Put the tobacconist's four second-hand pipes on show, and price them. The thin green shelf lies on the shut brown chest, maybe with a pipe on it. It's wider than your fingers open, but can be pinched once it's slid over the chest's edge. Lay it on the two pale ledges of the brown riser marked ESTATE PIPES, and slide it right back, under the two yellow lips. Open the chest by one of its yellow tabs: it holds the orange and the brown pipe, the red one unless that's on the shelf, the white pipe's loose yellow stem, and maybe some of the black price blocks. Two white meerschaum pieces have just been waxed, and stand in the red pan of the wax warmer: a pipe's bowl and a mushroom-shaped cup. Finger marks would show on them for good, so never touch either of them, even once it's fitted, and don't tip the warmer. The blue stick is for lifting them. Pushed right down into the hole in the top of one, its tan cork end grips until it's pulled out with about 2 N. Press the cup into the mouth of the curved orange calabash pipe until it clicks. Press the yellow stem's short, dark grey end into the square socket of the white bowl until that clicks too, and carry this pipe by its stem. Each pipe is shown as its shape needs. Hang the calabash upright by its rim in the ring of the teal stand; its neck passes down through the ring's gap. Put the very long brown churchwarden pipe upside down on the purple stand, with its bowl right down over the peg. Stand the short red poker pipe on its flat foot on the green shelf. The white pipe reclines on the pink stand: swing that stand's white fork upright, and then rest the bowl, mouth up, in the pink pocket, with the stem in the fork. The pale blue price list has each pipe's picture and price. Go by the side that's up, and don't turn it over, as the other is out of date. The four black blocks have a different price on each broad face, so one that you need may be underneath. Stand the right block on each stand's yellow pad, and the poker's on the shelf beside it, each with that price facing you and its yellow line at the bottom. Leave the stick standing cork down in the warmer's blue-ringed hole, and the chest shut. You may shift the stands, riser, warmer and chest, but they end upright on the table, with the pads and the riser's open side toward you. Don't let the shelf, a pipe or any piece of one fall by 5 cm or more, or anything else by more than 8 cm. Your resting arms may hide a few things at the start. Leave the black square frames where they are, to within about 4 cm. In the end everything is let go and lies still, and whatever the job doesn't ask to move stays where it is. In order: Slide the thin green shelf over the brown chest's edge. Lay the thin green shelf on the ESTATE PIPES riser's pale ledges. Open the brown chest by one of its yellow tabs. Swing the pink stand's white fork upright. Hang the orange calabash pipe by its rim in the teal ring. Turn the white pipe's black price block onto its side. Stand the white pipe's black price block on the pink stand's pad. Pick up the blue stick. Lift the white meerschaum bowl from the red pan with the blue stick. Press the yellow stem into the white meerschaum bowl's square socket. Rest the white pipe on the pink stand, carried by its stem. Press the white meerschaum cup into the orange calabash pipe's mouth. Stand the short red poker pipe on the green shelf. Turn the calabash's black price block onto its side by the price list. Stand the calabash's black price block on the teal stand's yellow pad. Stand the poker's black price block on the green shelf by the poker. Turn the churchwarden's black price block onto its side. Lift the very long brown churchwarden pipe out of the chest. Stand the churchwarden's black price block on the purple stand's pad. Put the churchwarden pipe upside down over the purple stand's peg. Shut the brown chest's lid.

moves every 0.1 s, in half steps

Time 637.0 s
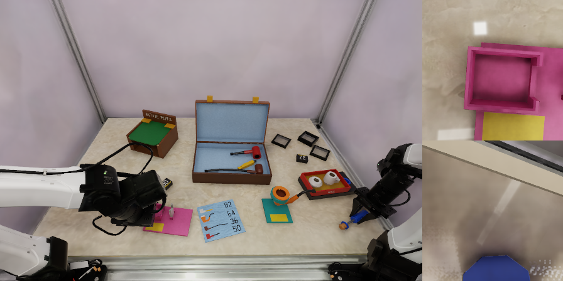C540 R619655339472595486542499409020 L453640331502592540600499497044

L536520504504512497490
L523522503503510499490
L516530499500510504490
L514530498500510504490
